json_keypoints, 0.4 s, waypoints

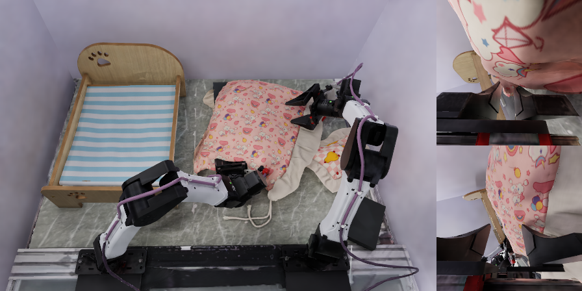R 479 -282 124, 51 70 -51, -32 -39 -86, 75. L 303 -21 55, 87 4 -49, -48 -13 -87, 26. Camera -173 19 969, 52 -3 -86, -2 -100 3
{"right": {"points": [417.6, -365.3, 185.1, 494.1, -263.0, 165.6, 463.6, -300.5, 83.3]}, "left": {"points": [198.3, -25.6, 114.3, 291.6, -23.8, 35.4, 313.9, -17.7, 75.5]}}

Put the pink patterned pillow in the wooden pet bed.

{"right": {"points": [420.1, -366.2, 178.1, 496.3, -263.9, 158.3, 465.6, -301.4, 76.1]}, "left": {"points": [191.4, -25.9, 127.5, 293.6, -18.9, 64.1, 302.3, -15.3, 81.8]}}
